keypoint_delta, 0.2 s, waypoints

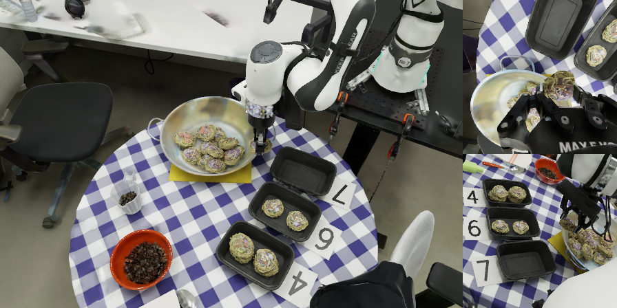R 81 807 639, 2 100 4, -6 4 -100, 56. Camera 958, 0 80 60, 100 0 0

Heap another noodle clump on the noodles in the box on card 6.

R539495454497502459491498539
